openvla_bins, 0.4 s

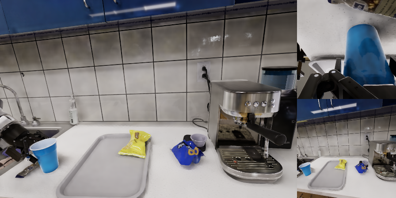R -433 232 601, 76 65 12, 7 -25 97, 79. Camera 414, -7 -96 -25

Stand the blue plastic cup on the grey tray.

131 128 127 128 128 128 232
